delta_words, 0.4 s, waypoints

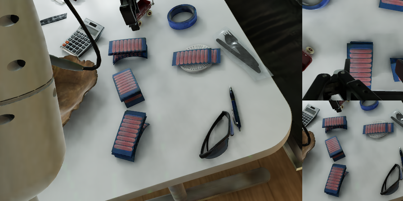R -196 578 721, 0 100 0, 3 0 -100, 70. Camera 717, -21 78 59, 97 25 0

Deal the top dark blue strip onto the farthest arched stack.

R left 3 up 26 near 17 tipright 1 close 1
